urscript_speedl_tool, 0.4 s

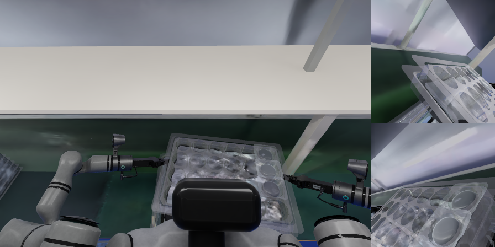R 354 614 312, -73 44 53, 68 55 48, 0. L -80 621 385, 92 32 23, 39 -64 -67, 0. Camera 838, -1 72 69, 100 1 0

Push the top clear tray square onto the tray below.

speedl(in_tool([0.005, -0.002, 0.008, 0.00, 0.00, 0.00]), a=5) # right
rq_move(255) # right
speedl(in_tool([0.013, -0.015, -0.001, 0.00, 0.00, 0.00]), a=5) # left
rq_move(255) # left
